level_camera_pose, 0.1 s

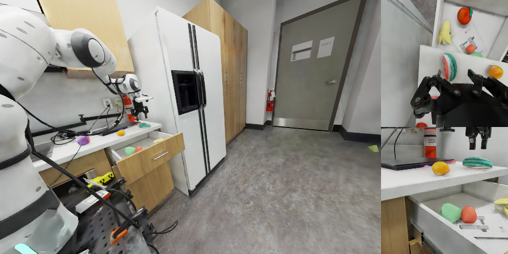R -432 171 924, 1 100 1, -51 1 -86, 83. Camera 449, -4 30 95, 99 13 0
R392543481501600501449501414083

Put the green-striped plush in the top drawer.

R390541483500600500450500413083
